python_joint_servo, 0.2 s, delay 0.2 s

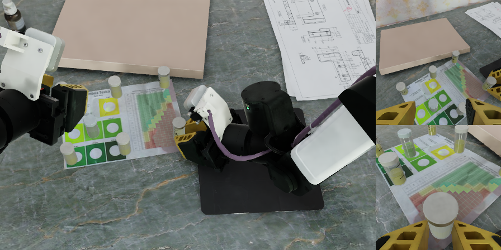R joints 34 113 37 47 -26 -13, 319 2 25, 39 80 -44, 89 -45 -2, 19. L joints -21 51 36 -13 0 0, 287 169 198, 79 -37 -49, -42 -91 0, 43. Camera -112 2 711, 55 -1 -83, 0 -100 1
right.servo_j([0.599, 1.978, 0.650, 0.814, -0.460, -0.226])
right.gripper.move(0.019)
left.servo_j([-0.372, 0.894, 0.627, -0.233, -0.006, -0.002])
left.gripper.move(0.043)

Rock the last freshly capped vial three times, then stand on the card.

right.servo_j([0.606, 1.997, 0.644, 0.810, -0.466, -0.239])
right.gripper.move(0.000)
